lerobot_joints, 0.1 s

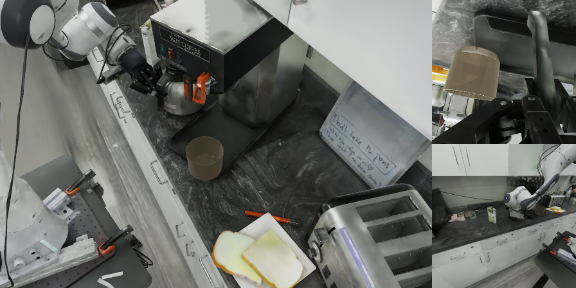R joints -3 21 39 -120 -60 94 135, 503 103 118, 18 -81 -55, 94 30 -14, 17. Camera 129 -628 830, 41 50 -77, 77 -63 0
{"j1.pos": -2.7, "j2.pos": 20.9, "j3.pos": 39.1, "j4.pos": -119.9, "j5.pos": -60.5, "j6.pos": 93.9, "j7.pos": 134.5, "grip.pos": 19}

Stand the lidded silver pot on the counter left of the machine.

{"j1.pos": -2.4, "j2.pos": 21.8, "j3.pos": 38.7, "j4.pos": -119.8, "j5.pos": -60.9, "j6.pos": 94.3, "j7.pos": 135.3, "grip.pos": 0}
